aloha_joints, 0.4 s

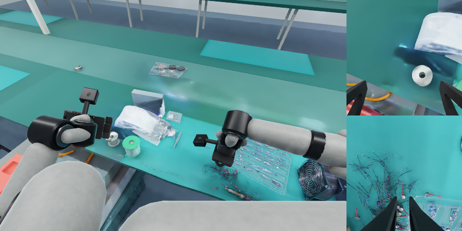R joints -32 41 -62 -118 12 82 -27, 385 -113 22, 1 0 -100, 91 -41 0, 15. L joints 26 46 32 -149 55 69 19, 454 330 166, 73 14 -66, -2 -97 -23, 89. Torso joints 627. Base. Camera 64 63 599, 70 0 -71, 0 -100 0
[0.451, 0.795, 0.558, -2.606, 0.955, 1.199, 0.337, 0.99, -0.551, 0.716, -1.079, -2.052, 0.203, 1.429, -0.463, 0.16, 0.627, 0.000, 0.000, 0.000]

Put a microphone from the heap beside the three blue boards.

[0.451, 0.795, 0.558, -2.606, 0.955, 1.199, 0.337, 0.99, -0.562, 0.707, -1.100, -2.015, 0.252, 1.401, -0.422, 0.17, 0.627, 0.000, 0.000, 0.000]
